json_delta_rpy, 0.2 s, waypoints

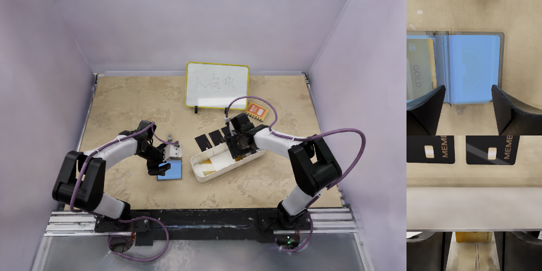R 285 -153 20, 34 14 -93, 41 -91 2, 54. L 217 166 33, -3 -56 -83, -100 -4 6, 63. Camera -159 13 957, 49 -1 -87, -1 -100 1

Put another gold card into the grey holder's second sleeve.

{"right": {"position": {"x": -1.1, "y": -1.0, "z": 18.2}, "rotation": {"roll": -0.9, "pitch": 0.5, "yaw": -0.5}, "grip": 0.56}, "left": {"position": {"x": 0.2, "y": 0.1, "z": 0.0}}}
